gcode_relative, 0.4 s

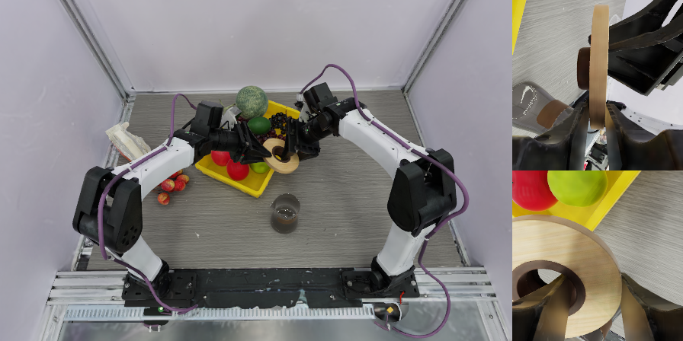R 344 -73 143, 22 47 -85, 14 -88 -45, 42. L 325 6 187, 23 -84 -49, 14 -47 87, 13. Camera -113 15 853, 50 2 -87, 0 -100 -3

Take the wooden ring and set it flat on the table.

T1 G91 G1 X-1.7 Y0.7 Z-0.7 A0.2 B0.5 C0.5 S56.6
T2 G91 G1 X-0.1 Y-0.2 Z-0.2 A0.0 B0.1 C-0.1 S0.0
